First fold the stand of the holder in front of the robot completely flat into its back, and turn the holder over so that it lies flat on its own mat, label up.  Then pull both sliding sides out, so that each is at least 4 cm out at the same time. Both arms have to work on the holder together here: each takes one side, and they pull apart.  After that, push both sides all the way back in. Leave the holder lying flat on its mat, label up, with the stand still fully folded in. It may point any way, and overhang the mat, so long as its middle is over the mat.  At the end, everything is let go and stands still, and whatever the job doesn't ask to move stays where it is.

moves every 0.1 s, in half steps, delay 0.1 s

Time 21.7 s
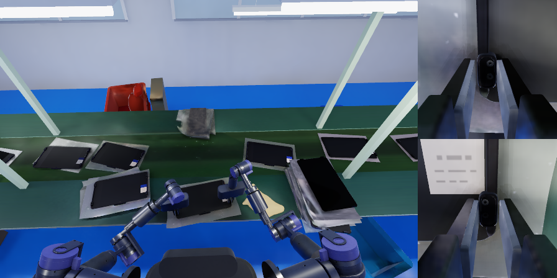C547 R535808407500600500597500524014e585765346 L455808387499600498597502524014e399766335

R504504500 L496502500
hold
hold
hold
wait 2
R500494500500500500526 L500496500500498500526
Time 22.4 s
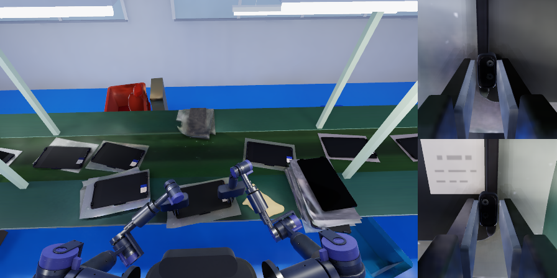C547 R535808407500600500597500524021e585765346 L455808387499600499597501525022e398766335

R500490500500500500526 L500492500500498500526
R506476500500500500511 L494476496500502500511
R510462500 L490460496
R532446503 L472446489
R552436506 L453438482
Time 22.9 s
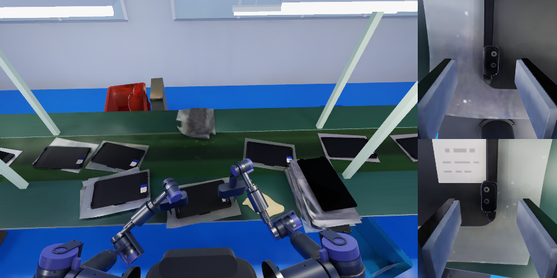C547 R537800406499600499597501525040e587763348 L453799385500600499597500526040e398766336

R562436509 L443436475
R568436509 L437438475
R552454506 L453456482
R534472505 L470472489
R516486503 L486486495
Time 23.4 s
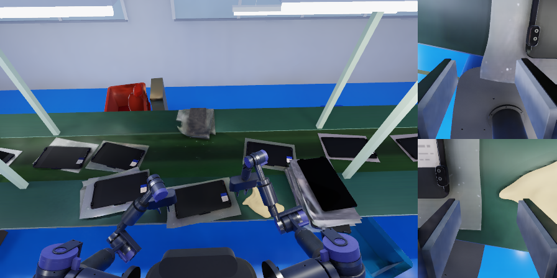C547 R551787408499600500597501524040e593761353 L440786380500600499597500526040e394765337

R504496500 L496496500
hold
hold
hold
hold
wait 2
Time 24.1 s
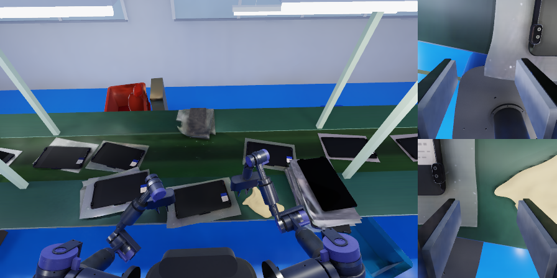C547 R552786408499600500597501524040e593760354 L440785380500600499597500525040e394765337

hold
hold
hold
hold
hold
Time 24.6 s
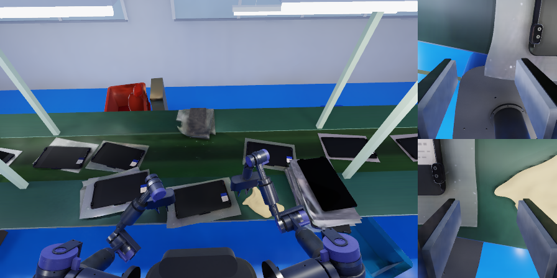C547 R552786408499600500597501524040e593760354 L440785380500600499597500525040e394765337

hold
hold
hold
hold
hold
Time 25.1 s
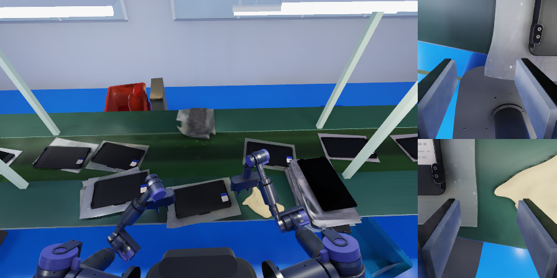C547 R552786408499600500597501524040e593760354 L440785380500600499597500525040e394765337

done
